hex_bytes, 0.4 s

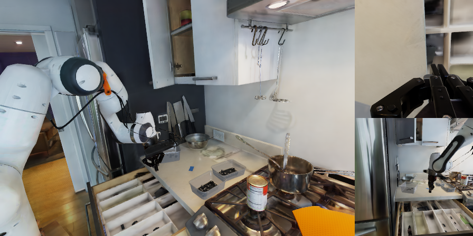R -168 515 888, 6 99 9, -88 10 -46, 5. Camera 580, -2 25 97, 100 9 0

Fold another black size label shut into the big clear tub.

3F34AB6D98E86F0A36FFD
